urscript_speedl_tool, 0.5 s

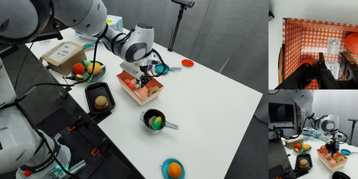R 36 585 551, -2 100 -2, -69 0 72, 32. Camera 698, 0 75 66, 100 0 0

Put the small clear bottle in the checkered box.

speedl(in_tool([0.001, -0.004, 0.091, 0.01, 0.00, -0.17]), a=5)
rq_move(254)
